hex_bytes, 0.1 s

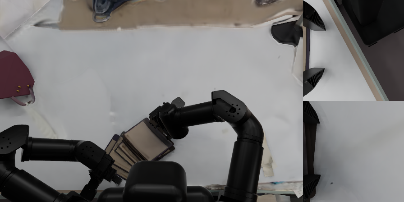R 26 1204 430, 0 100 3, 65 2 -76, 94. L -209 1199 207, 0 100 0, -87 0 50, 76. Camera 1198, -2 90 44, 100 2 0

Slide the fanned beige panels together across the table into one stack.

8347E77DE800800800001800800800800800800341
